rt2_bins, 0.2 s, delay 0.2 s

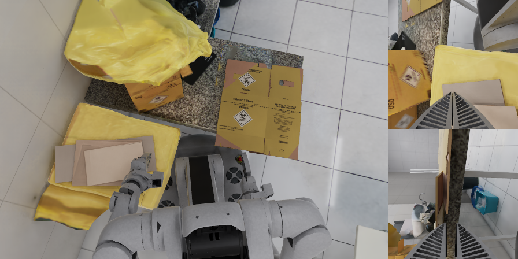R 330 -208 -3, 99 2 -16, -16 -1 -99, 15. L 336 210 138, 68 -15 -72, -70 15 -69, 0. Camera -46 30 1442, 34 -1 -94, -9 -100 -2

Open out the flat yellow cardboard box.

0 126 119 128 128 128 128 221 128 128 128 128 128 128 255
